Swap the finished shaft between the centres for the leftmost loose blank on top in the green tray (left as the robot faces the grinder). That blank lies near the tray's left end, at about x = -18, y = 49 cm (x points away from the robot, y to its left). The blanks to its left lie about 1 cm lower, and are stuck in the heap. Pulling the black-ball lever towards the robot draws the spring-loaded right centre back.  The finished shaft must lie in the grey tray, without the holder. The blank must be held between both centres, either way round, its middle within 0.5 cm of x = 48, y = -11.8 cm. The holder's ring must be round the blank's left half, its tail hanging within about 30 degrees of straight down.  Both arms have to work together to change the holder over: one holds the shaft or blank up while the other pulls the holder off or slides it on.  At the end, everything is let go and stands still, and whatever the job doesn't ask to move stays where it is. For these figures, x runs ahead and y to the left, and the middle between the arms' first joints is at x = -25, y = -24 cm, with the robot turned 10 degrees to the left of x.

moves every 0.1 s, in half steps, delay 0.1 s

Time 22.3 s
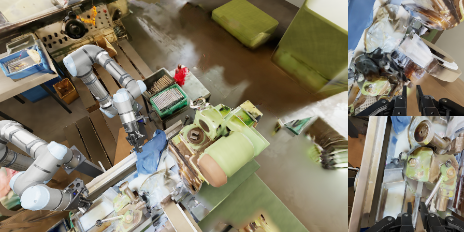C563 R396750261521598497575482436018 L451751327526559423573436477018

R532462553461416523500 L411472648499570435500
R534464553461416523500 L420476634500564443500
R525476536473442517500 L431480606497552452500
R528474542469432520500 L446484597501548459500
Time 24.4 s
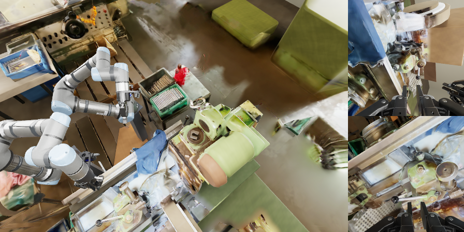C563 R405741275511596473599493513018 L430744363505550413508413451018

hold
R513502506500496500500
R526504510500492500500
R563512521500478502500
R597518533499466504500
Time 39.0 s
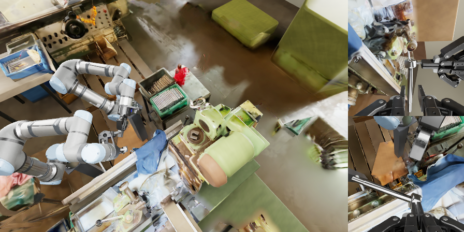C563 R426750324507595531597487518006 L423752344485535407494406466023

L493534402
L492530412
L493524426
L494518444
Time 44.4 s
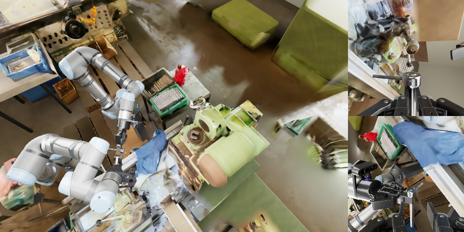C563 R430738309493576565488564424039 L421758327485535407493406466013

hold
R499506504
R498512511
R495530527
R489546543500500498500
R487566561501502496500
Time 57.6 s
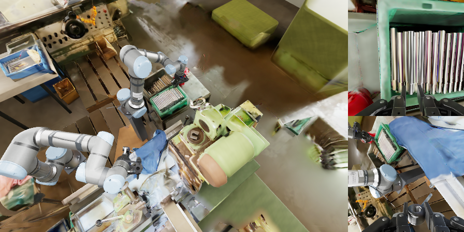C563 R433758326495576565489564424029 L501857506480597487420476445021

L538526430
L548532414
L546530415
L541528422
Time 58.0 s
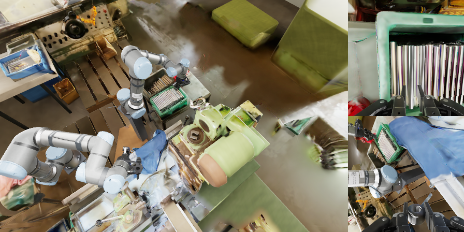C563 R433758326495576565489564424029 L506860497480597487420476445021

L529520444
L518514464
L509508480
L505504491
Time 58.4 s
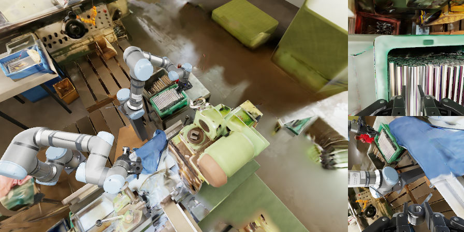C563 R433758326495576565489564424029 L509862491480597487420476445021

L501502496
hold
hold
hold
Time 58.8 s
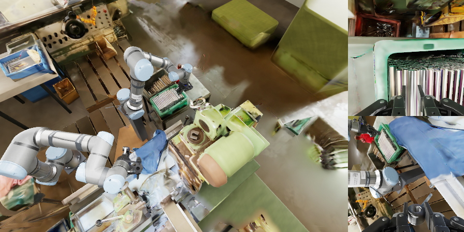C563 R433758326495576565489564424029 L510862490480597487420476445021

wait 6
L500506500
L498514498
L495526497
L493536495
L493536495
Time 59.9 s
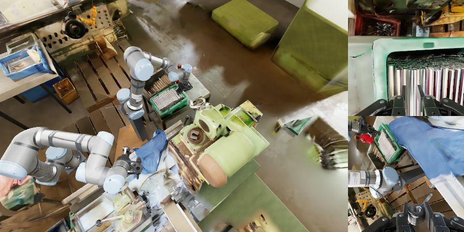C563 R433758326495576565489564424029 L509863490480597487420476445021

L495530495
L495522497
L498514498
L498508498
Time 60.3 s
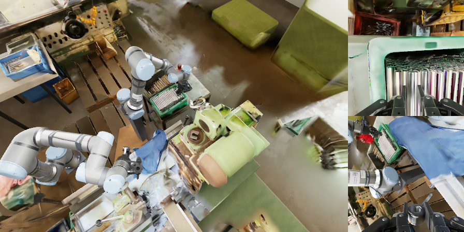C563 R433758326495576565489564424029 L509867490480597487420476445021

L500506498
L500504498500500500479
L500504498500500500479
L502502498500500500479
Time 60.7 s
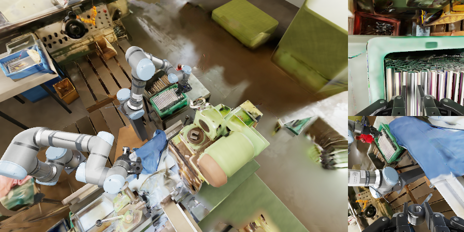C563 R433758326495576565489564424029 L508867490480597487420476445021

hold
L500500498498500500488
L500500498498500500488
L502490500498500500488
L504478501
L502436500
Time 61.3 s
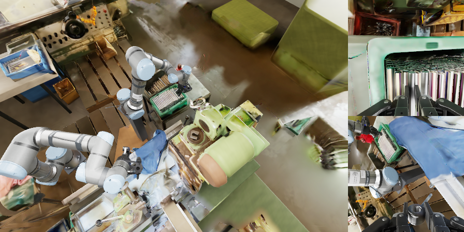C563 R433758326495576565489564424029 L509867490480597487420476445012

L502392498502498498490
L492350479507496493490
L480320457510494486490
L468304433513494481490
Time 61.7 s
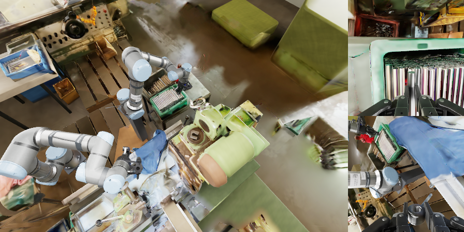C563 R433758326495576565489564424029 L508857489481597487420477445012

L459296416516492477490
L450298401516492477490
L444302390515490479490
L437316377511490482490
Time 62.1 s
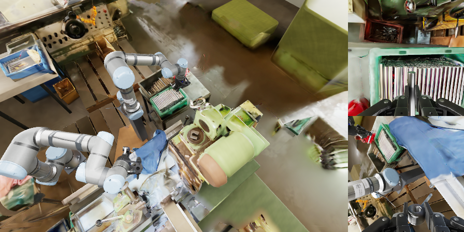C563 R433758326495576565489564424029 L504833480489599493420487441012

L431326366507488484490
L425344351502488489490
L421356339499486494490
L414372326494486499490
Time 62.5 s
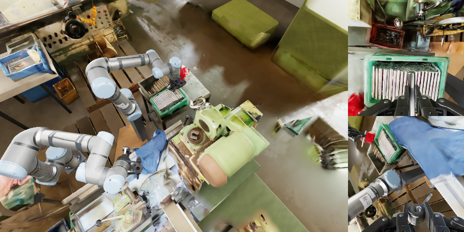C563 R433758326495576565489564424029 L495811462496600496423494437012

L409384317491484504490
L405392310487484506490
L402398304485484507490
L402400302483484509490
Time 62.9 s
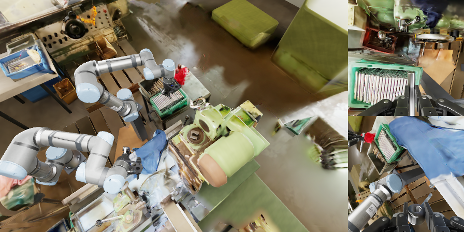C563 R433758326495576565489564424029 L486799443495600492427491433012

L399402301481484509490
L399402301481484509490
L399404301481484509490
L399404301483484509490
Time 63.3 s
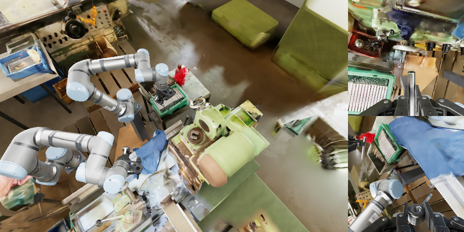C563 R433758326495576565489564424029 L475787419492598484432483429012

L398404301483484509490
L396404301481482509490
L394404302480482512490
L384408307474476515490
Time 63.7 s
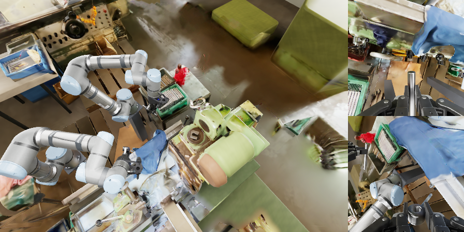C563 R433758326495576565489564424029 L463776395490597476438475426012

L377412311469472518490
L362418319459462523490
L353422325452456527490
L340424331444450530490
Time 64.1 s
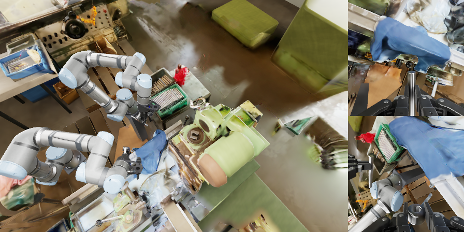C563 R433758326495576565489564424029 L447765369486591461451459423012

L332430335439446535490
L342438345435448536490
L356446355433454534490
L394464373434466530490
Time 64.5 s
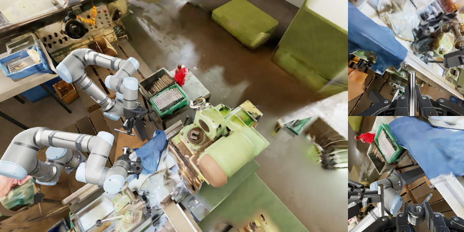C563 R433758326495576565489564424029 L429758349487576436475435428012

L427482389434478526490
L458496402435490522490
L480506412434496518490
L491510428441500512490
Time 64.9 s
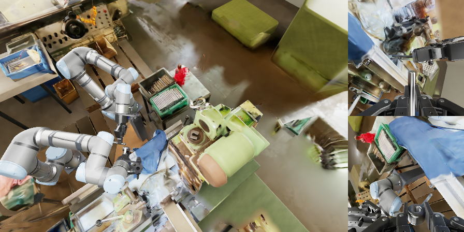C563 R433758326495576565489564424029 L422756335487554417489416447012

L496512442451502509490
L497508462467502506490
L498506478478502504490
L498502488488500502490
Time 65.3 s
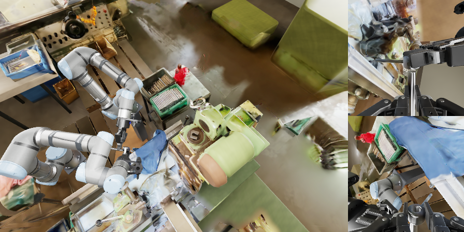C563 R433758326495576565489564424029 L422757328485538409492408463012

L497500494494500501490
hold
hold
hold
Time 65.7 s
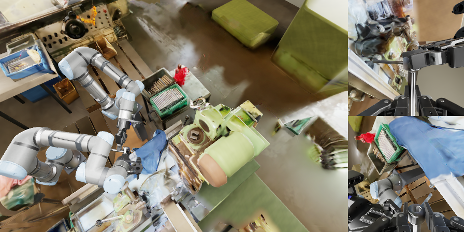C563 R433758326495576565489564424029 L421758327485535407493406466012

hold
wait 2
L503502504498504490490
L503504506496508480490
L505506507493514463490
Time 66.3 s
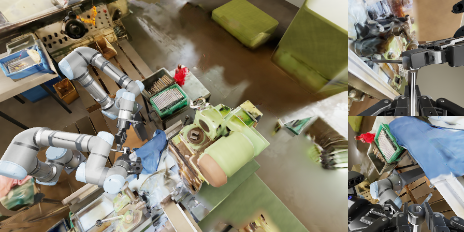C563 R433758326495576565489564424029 L421758327485534407492406467012

L510508508491518451490
L511510506491518447490
L513510506491518449490
L513508504493514461490
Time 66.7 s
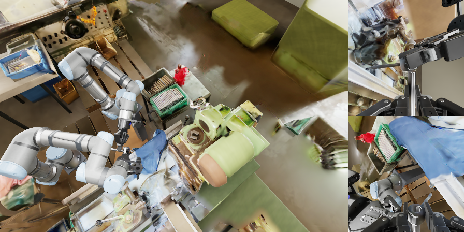C563 R433758326495576565489564424029 L422759328485534407471409471012

L513506502495510474490
L511506502498506486490
L508508501501502494490
L508508501
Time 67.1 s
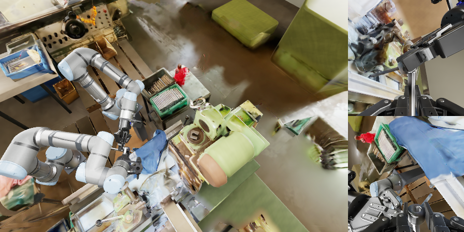C563 R433758326495576565489564424029 L423759328484534407460412474012

L506508501500498502490
L506502499503492518490
L506496499506486533490
L505490495508482545490
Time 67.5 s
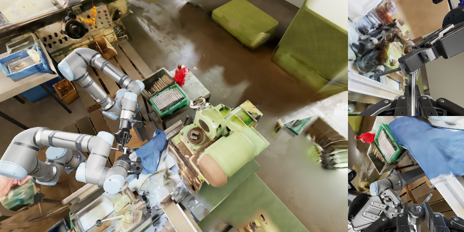C563 R434758326495576565489564424029 L423760328484534407462411474012

L507486495509480553490
L507486495509482549490
L507488495507484541490
L505492495505488530490
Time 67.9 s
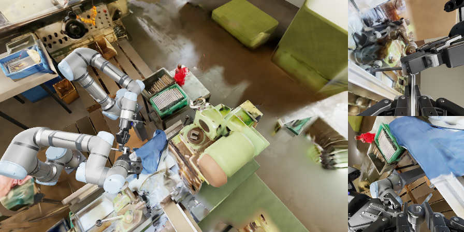C563 R434758326495576565489565424029 L424758328484534407482407469012

L504496497503492518490
L504498497502496510490
hold
hold
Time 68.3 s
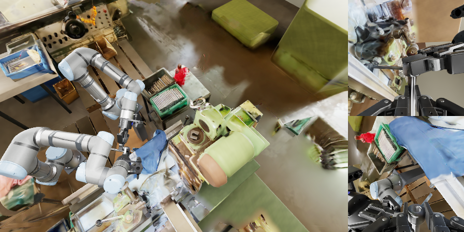C563 R434758326495576565489564424029 L424757327485534407492406467012

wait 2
R496500501
R494500501
R486500502
R478500504
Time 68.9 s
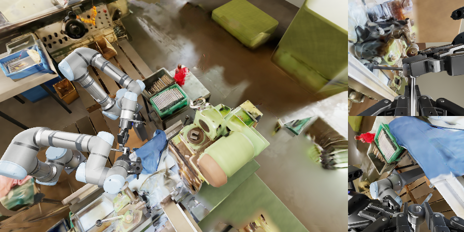C563 R433759326495576565489564424029 L424757327485534407493406467012

R478500504
R482500503
R488500502500500500514
R494500501500500500510
